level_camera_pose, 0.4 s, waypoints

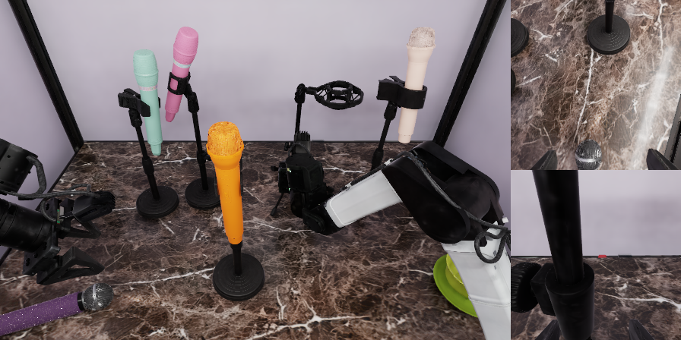R 103 549 682, 4 19 98, 100 -1 -4, 55. L -269 456 347, 55 79 26, 36 6 -93, 70. Camera 648, -1 64 77, 100 1 0
R526637421504519598600499496055 L433614337555579526536506407070

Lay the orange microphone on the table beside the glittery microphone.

R525634415502520598600499498056 L435612335558577525537501407070
